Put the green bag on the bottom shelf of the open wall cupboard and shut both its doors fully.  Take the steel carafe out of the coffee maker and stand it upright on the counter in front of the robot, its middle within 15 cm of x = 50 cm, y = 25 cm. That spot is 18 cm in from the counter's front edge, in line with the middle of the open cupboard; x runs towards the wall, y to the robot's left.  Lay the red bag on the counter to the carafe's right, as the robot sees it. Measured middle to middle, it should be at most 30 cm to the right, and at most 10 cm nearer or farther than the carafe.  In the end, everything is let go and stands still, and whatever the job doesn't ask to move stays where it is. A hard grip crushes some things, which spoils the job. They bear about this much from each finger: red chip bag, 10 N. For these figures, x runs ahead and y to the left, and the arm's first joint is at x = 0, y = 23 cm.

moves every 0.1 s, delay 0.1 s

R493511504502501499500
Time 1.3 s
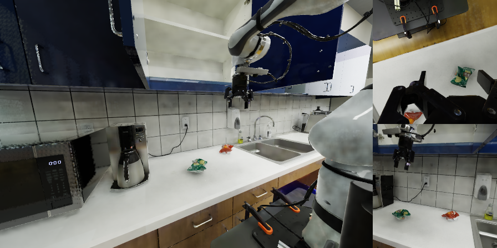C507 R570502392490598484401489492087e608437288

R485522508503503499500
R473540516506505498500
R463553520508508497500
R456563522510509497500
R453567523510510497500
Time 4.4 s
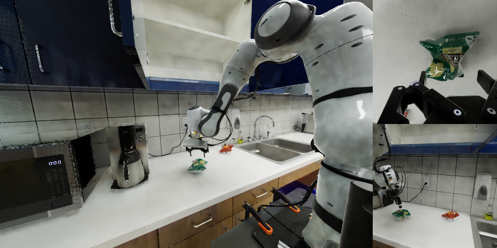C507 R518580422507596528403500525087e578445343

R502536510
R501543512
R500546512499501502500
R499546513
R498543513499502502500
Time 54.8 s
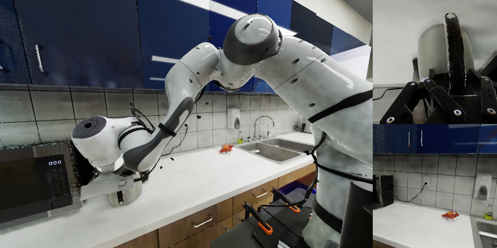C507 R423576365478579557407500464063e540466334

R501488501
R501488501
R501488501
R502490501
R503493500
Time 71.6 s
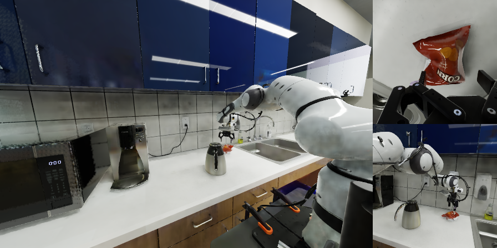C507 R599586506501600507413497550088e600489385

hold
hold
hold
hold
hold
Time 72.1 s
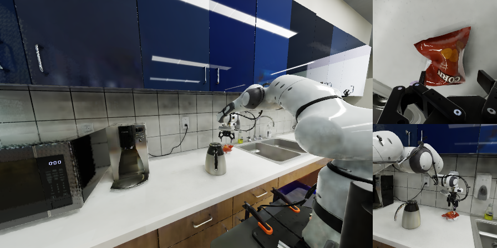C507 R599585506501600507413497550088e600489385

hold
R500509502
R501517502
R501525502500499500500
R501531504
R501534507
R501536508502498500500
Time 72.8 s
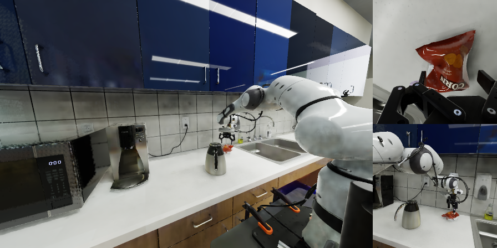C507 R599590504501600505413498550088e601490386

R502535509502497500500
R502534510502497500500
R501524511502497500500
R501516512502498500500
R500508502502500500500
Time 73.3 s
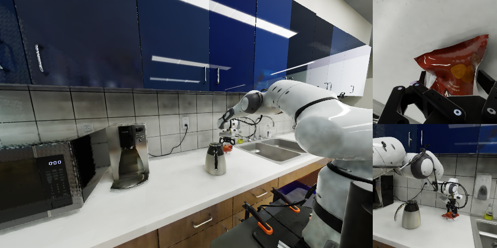C507 R600600503501600503413499549088e601494387

R500505492502503500500
R500504477502506500500
R500502462500509500500
R500499451499511500500
R500497445499512500500
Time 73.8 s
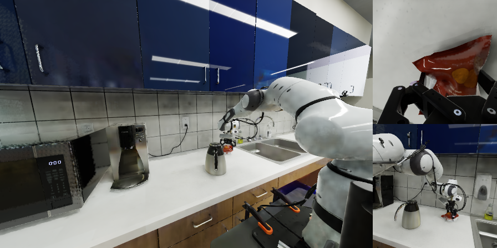C507 R600603498501600505415498553088e601489385

R499496442499512500500
R498496441499512500500
R497496441499512500500
R497496442499512500500
R496495443500512500500
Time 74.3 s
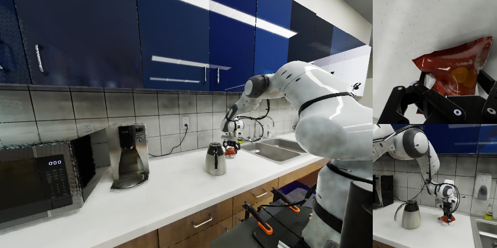C507 R601603479501600502424500565088e600474378

R496495445500512500500
R495495446500512500500
R495495448500512501500
R494495450501511501500
R494495452501511500500
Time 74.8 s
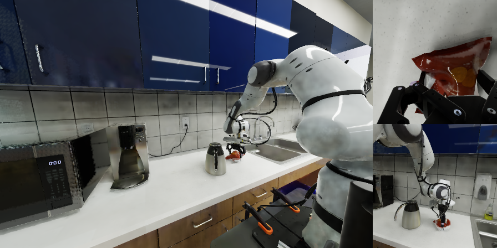C507 R602603459501600499435501576088e598462370

R494495458501509500500
R494495464501508500500
R493495479501505500500
R494495492502503500500
R493483502
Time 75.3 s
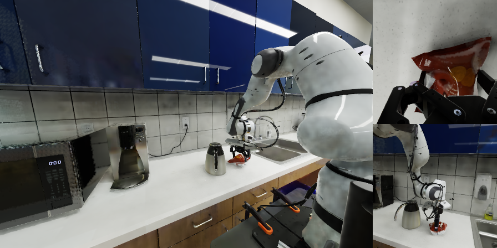C507 R602602444501600497444503583088e598454362

R493472507
R493453507
R493438505
R495429497
R498425491
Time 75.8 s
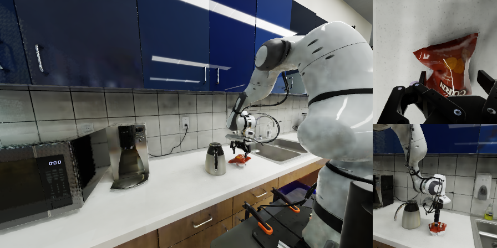C507 R602591444500600499445501584088e598449355

R500435487
R501446487
R500466491
R499482496499497498500
R498493500499497498500
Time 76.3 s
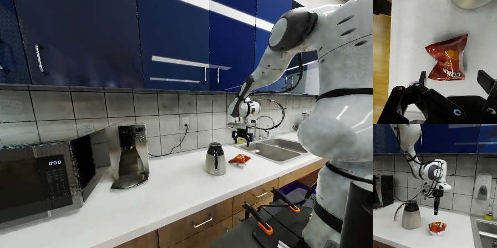C507 R602570440499600500447499585088e599441341

R498498503499497498500
R499499505500497498500
R499498507500497498500
R500497507500497498500
R500497507
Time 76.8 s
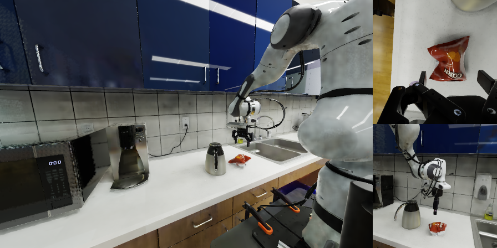C507 R602570439499600499446500584088e599440339

R500498506
R500500504
R500502503
R500503502
R499503502
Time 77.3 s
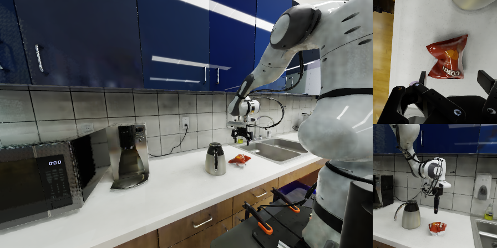C507 R602569440500600500444500583088e599440339

R499502501
hold
hold
hold
hold
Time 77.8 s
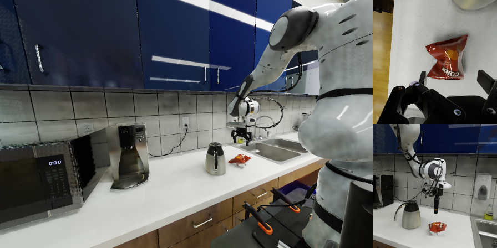C507 R602569441500600499444501583088e599441340

hold
hold
hold
hold
hold
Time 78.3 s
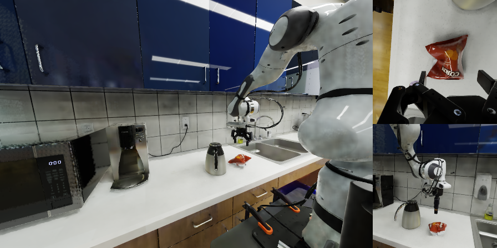C507 R602569441500600499444501583088e599441340

hold
hold
hold
hold
hold
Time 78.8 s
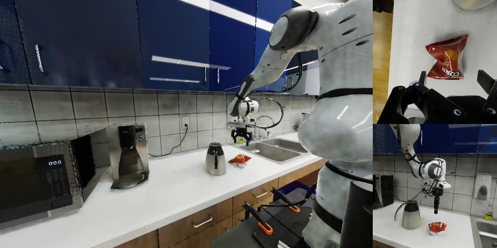C507 R602569441500600499444501583088e599441340

done
